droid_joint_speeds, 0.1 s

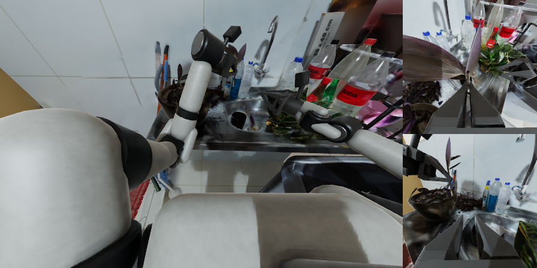R joints 41 89 59 -141 92 1 -6, 515 -201 206, 83 56 -1, 56 -83 0, 24. L joints -30 -10 -19 -124 -50 85 -86, 578 -74 268, 46 -75 -47, -84 -54 4, 4. Torso joints 687. Base. Camera 63 59 437, 70 0 -71, 0 -100 1

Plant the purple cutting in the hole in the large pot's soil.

[0.00, 0.00, 0.00, 0.00, 0.00, 0.00, 0.00, 0.72, -0.06, 0.38, 0.27, -0.16, 0.12, 0.00, -0.31, 0.96, 0.000, 0.000, 0.000, 0.00]
